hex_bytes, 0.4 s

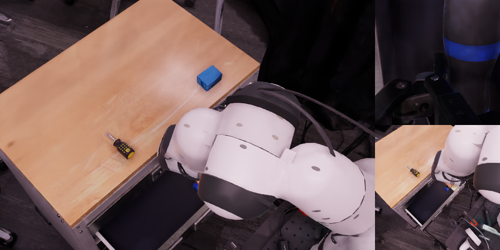R 74 1256 606, -2 100 5, -70 -5 71, 37. Camera 1088, 0 85 53, 100 0 0

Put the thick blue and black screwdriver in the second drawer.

8037FB8497FA7F97FAFFD
